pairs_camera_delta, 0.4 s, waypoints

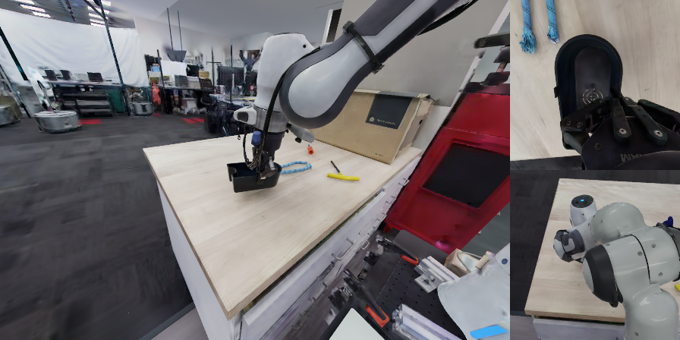R 15 29 511, -12 82 57, 33 57 -75, 5. Camera 341, 8 -88 -47

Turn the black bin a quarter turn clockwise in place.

position x=-10 y=+0 z=-2 rotation rx=-1.3 ry=+11.1 rz=+6.3 grip=-5
